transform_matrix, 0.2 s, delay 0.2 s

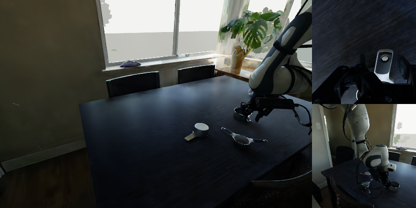R 553 -230 52, 15 -10 -98, 56 83 1, 53. Camera 195 499 475, 79 -42 -46, -47 -88 0
matrix: -0.815 0.559 0.155 0.553 0.550 0.829 -0.097 -0.230 -0.182 0.006 -0.983 0.052; gripper: 0.053

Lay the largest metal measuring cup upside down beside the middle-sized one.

matrix: -0.809 0.566 0.162 0.563 0.556 0.825 -0.107 -0.234 -0.194 0.004 -0.981 0.044
